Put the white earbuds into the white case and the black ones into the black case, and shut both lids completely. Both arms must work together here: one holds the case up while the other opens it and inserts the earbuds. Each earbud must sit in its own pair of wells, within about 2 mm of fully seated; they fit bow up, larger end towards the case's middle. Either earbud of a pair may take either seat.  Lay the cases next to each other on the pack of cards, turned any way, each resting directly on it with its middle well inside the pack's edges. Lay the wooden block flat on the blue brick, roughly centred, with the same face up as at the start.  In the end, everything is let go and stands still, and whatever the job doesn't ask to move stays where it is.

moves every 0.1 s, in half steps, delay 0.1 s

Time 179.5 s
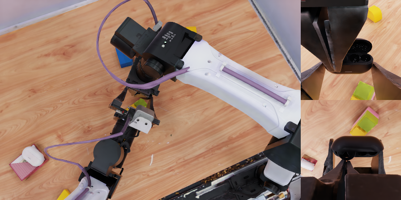C575 R490652297478596514591526468003 L495655299538500593589527464068

R507502521 L500496500
R504504520 L500496500
R503506516 L500494500
R499504506 L500494500
R495498495 L500496500
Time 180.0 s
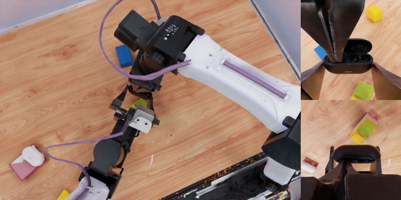C575 R491652301478596515591526467003 L495656299538500593589527464068

R498498492 L500494500
R498498492 L500496500
R501498494
R501498494 L500496500
R501498494
R501498494
R501498494
R501498494
R501498494
R501498494
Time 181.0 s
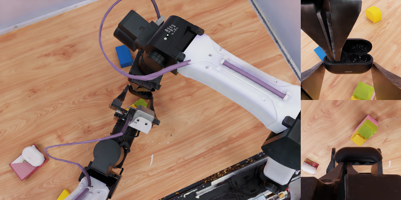C575 R491652301478596516591526467002 L495655299538500592589527463068

R501498496
R501498496
R501498496
R501498496
R504484491498500500525
R510472488498500502525
R516448490498500502519
R527432492 L497498503
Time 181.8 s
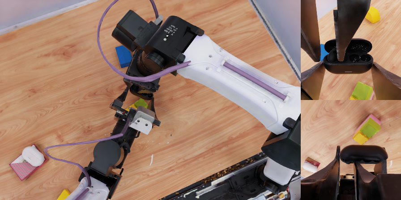C575 R491651301478596516591526468026 L495655299539499592589527463068

R545438511501490496500 L497504503
R566454529505476493500 L496514501495498503490
R567482526504476491500 L498514500493498504490
R575502535504470489500 L500514500493500504490
R573514533506464490500 L500514500493500504490
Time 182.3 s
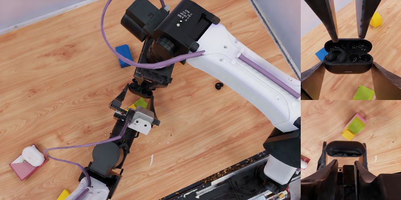C575 R499645303482597514595521475027 L495653299538497592589527464068

R565518527504466491500 L500512500
R567528526504462491500 L502508500
R567528536507462492500
R560528532505464495500
R563528535505462497500 L500494502
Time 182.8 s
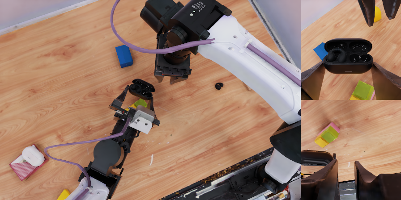C575 R511651306489599510599511495027 L495656299538501593589527463068

R565530535507460496500 L500494502
R560528532506462499500 L500492502
R564530531506460499500 L502494502
R567534532506458499500 L502496502
R561532527506462499500 L502496502
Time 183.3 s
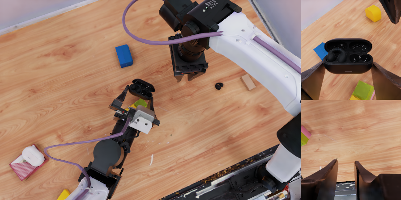C575 R524659310494600507598504517027 L495655299538501593589527463068

R565534527504460499500 L500496502
R567534526504458499500 L500496502
R562530523504462501500
R568534520504462501500
R569536518504460501500
